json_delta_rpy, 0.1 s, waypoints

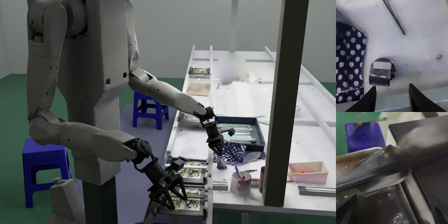R 592 -305 222, 77 -9 -64, 1 -99 15, 89. L 486 349 95, 37 9 -93, 24 -97 0, 41. Base. Head 23 57. Camera 1079 -1247 921, -46 82 -34, 87 49 0

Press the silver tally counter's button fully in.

{"right": {"position": {"x": 0.2, "y": 0.0, "z": 0.2}}, "left": {"position": {"x": 1.1, "y": 2.3, "z": -2.4}, "rotation": {"roll": 0.3, "pitch": -0.1, "yaw": 0.8}, "grip": 0.00}, "base": {"forward": -0.3, "left": 0.2, "turn_left": 0.1}}
